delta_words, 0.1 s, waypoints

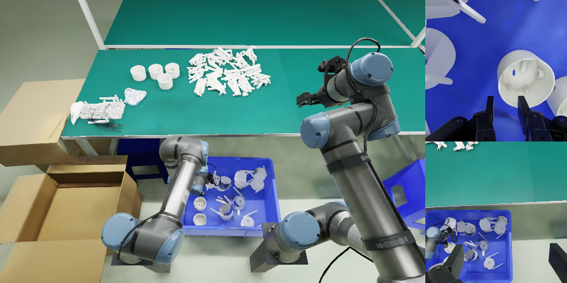R 357 599 573, -1 88 48, 100 2 -1, 88. L -91 1584 642, -11 98 -14, 50 -6 -86, 28. Camera 1726, 1 82 57, 100 -1 0

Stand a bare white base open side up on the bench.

L left 2 down 9 tipaway 0
